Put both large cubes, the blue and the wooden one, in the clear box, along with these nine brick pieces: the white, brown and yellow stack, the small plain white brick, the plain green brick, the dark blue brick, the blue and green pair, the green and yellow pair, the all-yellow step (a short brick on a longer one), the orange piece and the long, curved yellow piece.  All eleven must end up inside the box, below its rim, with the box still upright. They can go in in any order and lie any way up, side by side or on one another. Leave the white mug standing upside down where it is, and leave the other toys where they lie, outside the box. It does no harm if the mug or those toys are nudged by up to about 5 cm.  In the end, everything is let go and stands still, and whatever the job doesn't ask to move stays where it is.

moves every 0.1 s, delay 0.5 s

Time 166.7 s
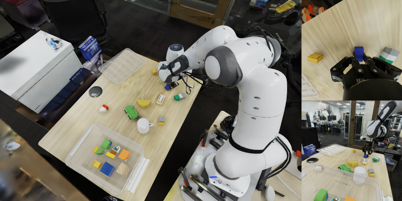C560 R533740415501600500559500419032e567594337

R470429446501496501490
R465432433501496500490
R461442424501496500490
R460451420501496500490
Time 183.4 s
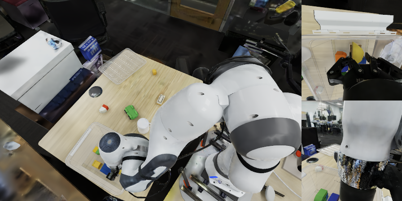C560 R461722278495599490453489412056e550578290

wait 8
R505486502
R509474503
R510452506
R510433509
R507431520503498499510
R503435529505498499510
R499442541506498498522
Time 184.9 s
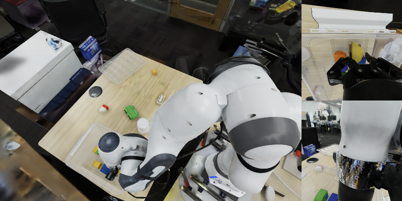C560 R460721278495599489453488413056e550577290

R494447551506498496514
R492451554506498496519
R490453554506498496510
R489469543504497496507
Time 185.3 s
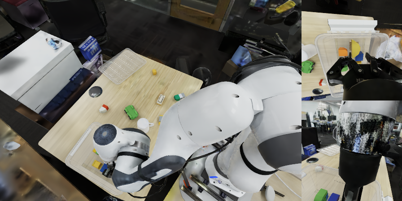C560 R461705281495599490452489413062e560573284

R488483533503497497500
R491495519501497498500
R494503510500497498500
R497505506499497498500
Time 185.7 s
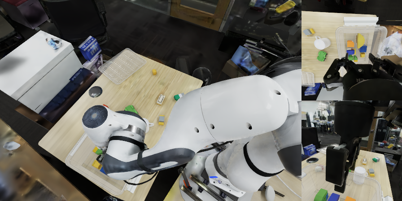C560 R459689294497600497451496413084e567571281

R498504505500497498500
R498502505500497498500
R499502505500497498500
R499502505
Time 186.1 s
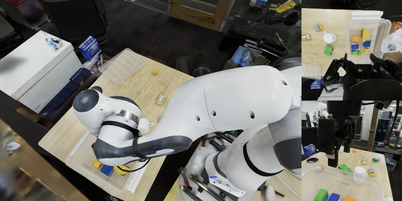C560 R456682303498600500451499413087e567571282

R499502503
R499501501
hold
hold
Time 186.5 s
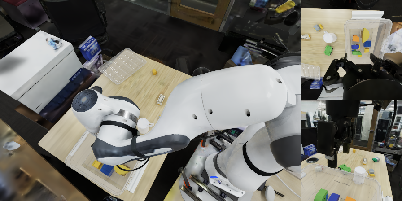C560 R456683303499600500452500412087e566571283

hold
hold
hold
hold
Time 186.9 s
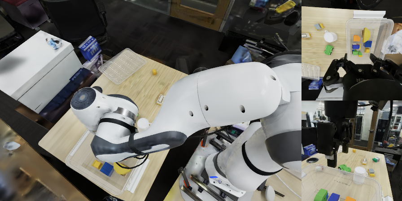C560 R455683305500600500453500412087e565571284

hold
hold
hold
hold
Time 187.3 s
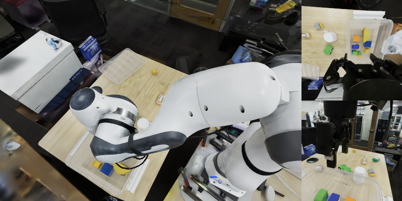C560 R455683304500600500454500411087e564571284

hold
hold
hold
hold
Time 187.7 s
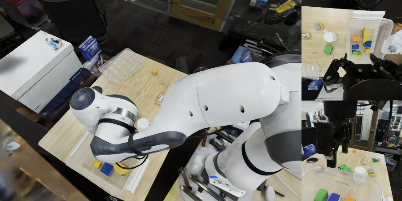C560 R455683304500600500454500411087e564571284

hold
hold
hold
hold
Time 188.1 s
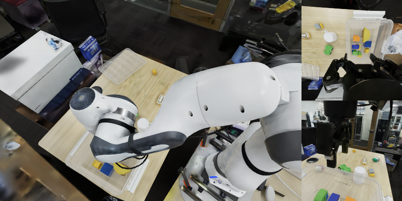C560 R455683304500600500454500411087e564571284

done
